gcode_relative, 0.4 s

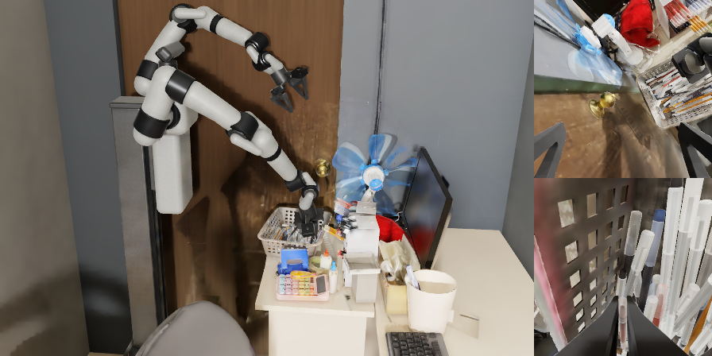R 473 27 45, 25 18 -95, -97 3 -25, 6. L 399 144 492, 56 -1 -83, -52 -78 -34, 89. Camera 497 -1751 909, -10 93 -34, 99 11 0

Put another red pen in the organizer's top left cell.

T1 G91 G1 X-3.1 Y4.1 Z5.6 A0.1 B-0.1 C0.4 S4.5
T2 G91 G1 X0.0 Y0.0 Z0.0 A0.0 B0.0 C0.0 S89.3
